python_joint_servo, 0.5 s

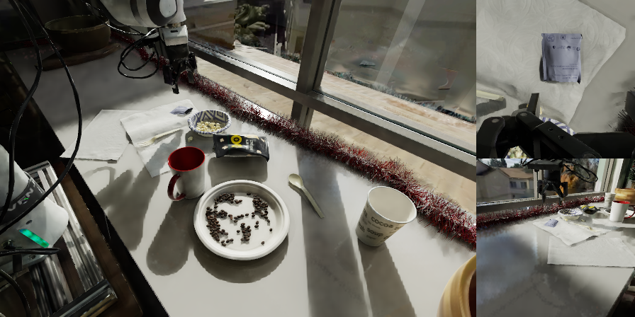R joints 0 16 19 -123 -12 140 98, 545 183 100, 3 -2 -100, 94 35 3, 88. Camera 141 -537 490, 51 54 -67, 74 -68 1
arm.servo_j([-0.004, 0.274, 0.340, -2.149, -0.210, 2.440, 1.712])
arm.gripper.move(0.088)

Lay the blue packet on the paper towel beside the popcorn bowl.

arm.servo_j([-0.018, 0.246, 0.356, -2.143, -0.152, 2.381, 1.654])
